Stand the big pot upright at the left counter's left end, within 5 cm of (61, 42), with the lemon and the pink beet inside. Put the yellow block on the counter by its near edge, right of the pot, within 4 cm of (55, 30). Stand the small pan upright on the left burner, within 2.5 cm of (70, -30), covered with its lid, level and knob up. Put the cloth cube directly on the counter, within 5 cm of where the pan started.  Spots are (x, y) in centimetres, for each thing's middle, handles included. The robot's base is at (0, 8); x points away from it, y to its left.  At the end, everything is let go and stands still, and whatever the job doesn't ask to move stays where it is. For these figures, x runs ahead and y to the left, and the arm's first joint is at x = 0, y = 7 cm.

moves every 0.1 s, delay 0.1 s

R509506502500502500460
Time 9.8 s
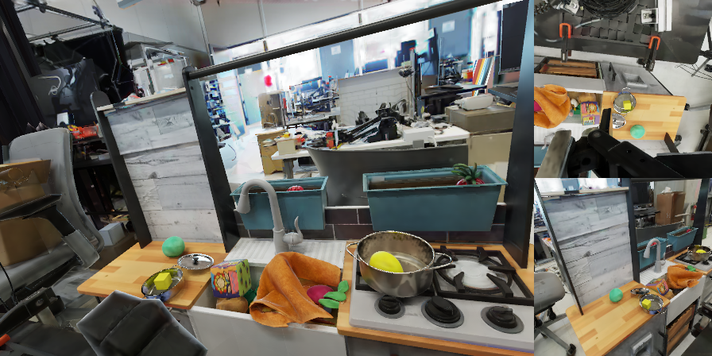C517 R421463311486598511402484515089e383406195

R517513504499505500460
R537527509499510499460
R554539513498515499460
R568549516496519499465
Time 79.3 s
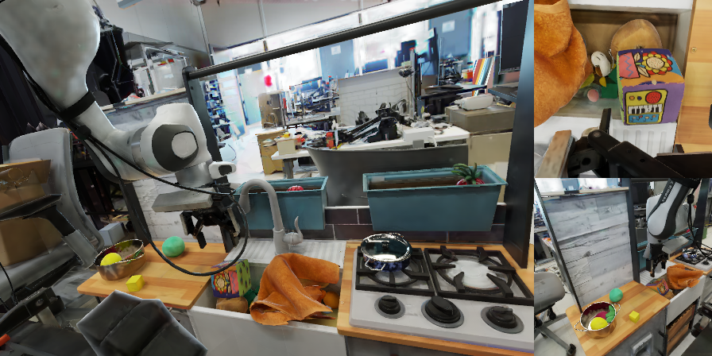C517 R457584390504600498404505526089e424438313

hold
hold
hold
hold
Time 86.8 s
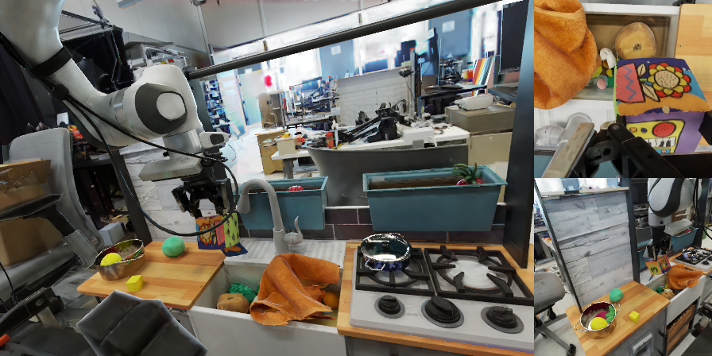C517 R457566389504600499404505527065e422425306

hold
R490502496502501500490
R481504493504502500490
R459508487508504500490
R441509481511506500490
R423505480515508500490
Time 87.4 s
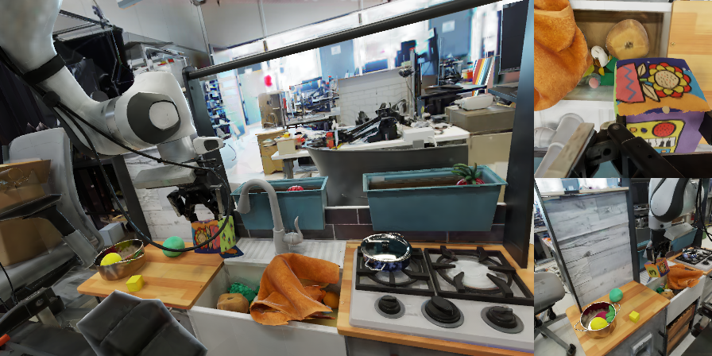C517 R452569389505600505404503529065e419424307

R414501480517509500490
R420500483517509500490
R430503486516508500490
R453517489510506500490
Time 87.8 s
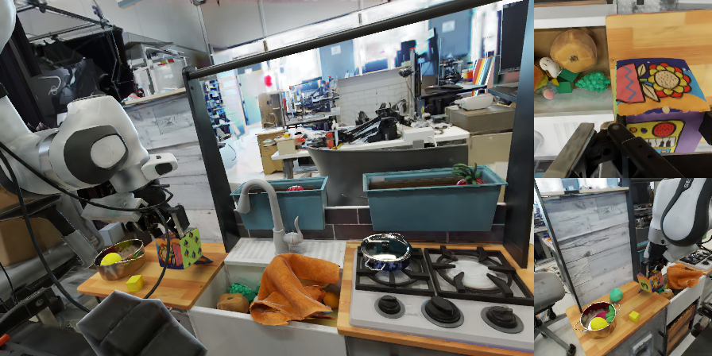C517 R428573387506597522406498535065e410422308

R471532492505504500490
R489538495502503500490
R498541498
R502534500
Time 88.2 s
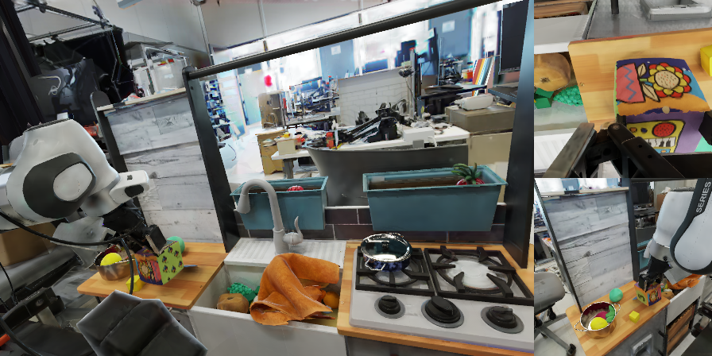C517 R418579384508596528407496538065e402426311

R501527502
R499517504
R498510505
R497505505
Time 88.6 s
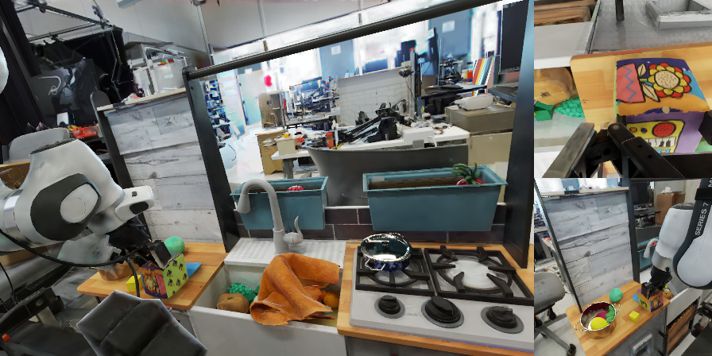C517 R419586382508596528408497538065e402432315

R497503505
R497502504500501502524
R497502502500501501524
R497502500500500501524
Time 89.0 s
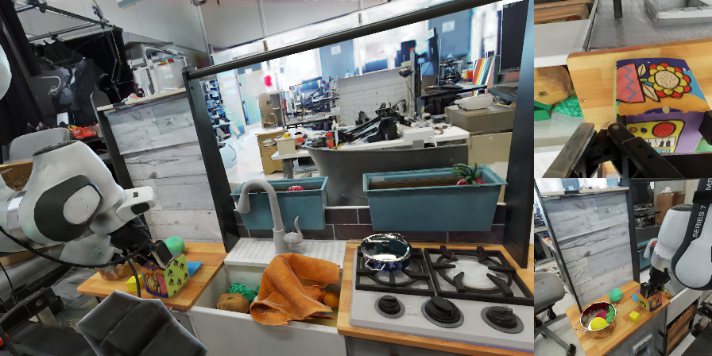C517 R419587384509596528408497539065e402433315

R498501499500500501517
R499492496500500501507
R499482494
R499461493
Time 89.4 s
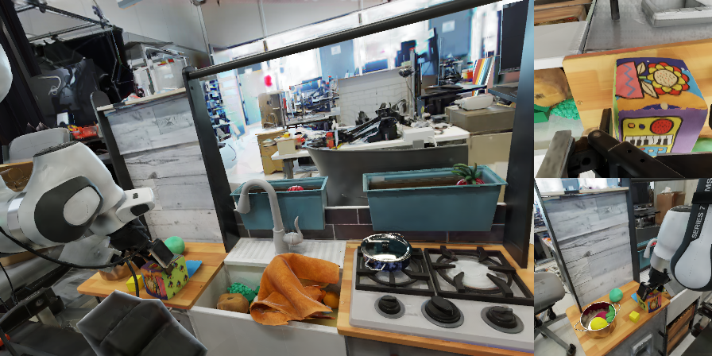C517 R418588384508596528408496539089e403433315

R498441491
R496429485
R494425477
R494437473496499500500
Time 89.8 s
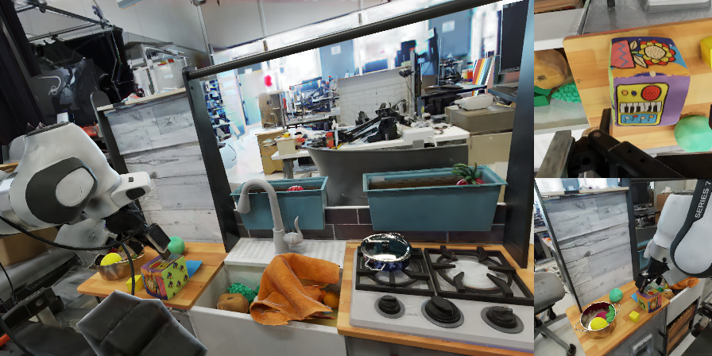C517 R418579386508595531408494540089e403427312

R494451472496499499500
R495469475496498499500
R497483479497499499500
R498491482497499499500
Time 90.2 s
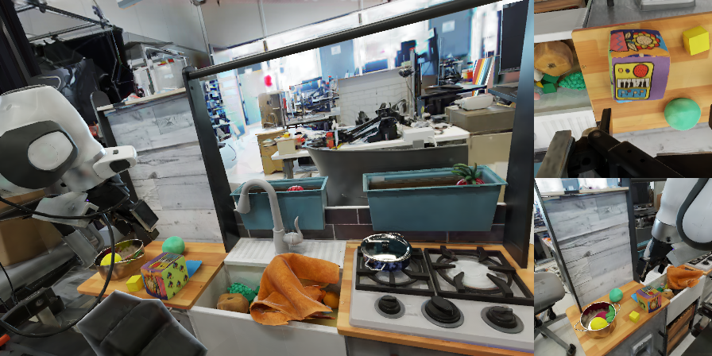C517 R417563383507595530408494540089e401414302

R500494485497499499500
R500494487
R499493489
R499493490
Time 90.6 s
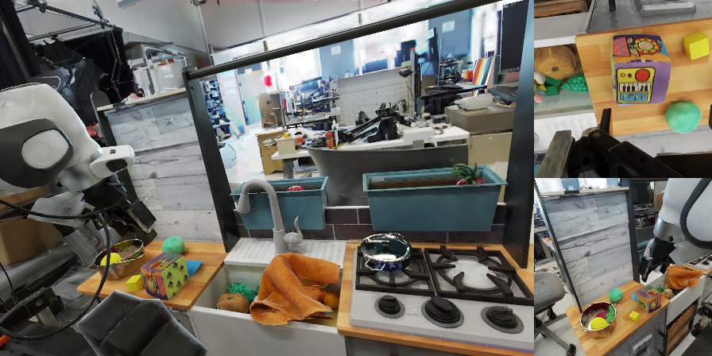C517 R417563381508595529408495540089e401413301

R499494493
R499495496
R500498498
hold
